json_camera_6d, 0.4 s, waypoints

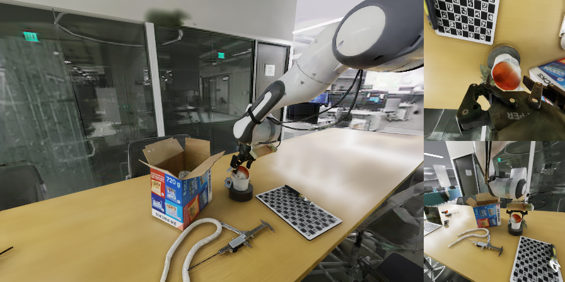R 148 150 853, -11 88 46, -82 18 -55, 88. Camera 531, -3 -96 -29
{"arm": {"position": [0.148, 0.150, 0.853], "rotation": [0.566, 0.433, -0.701, -0.818, 0.185, -0.545], "gripper": 0.088}}

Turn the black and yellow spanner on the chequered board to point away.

{"arm": {"position": [0.165, 0.103, 0.825], "rotation": [0.565, 0.442, -0.697, -0.819, 0.191, -0.542], "gripper": 0.088}}
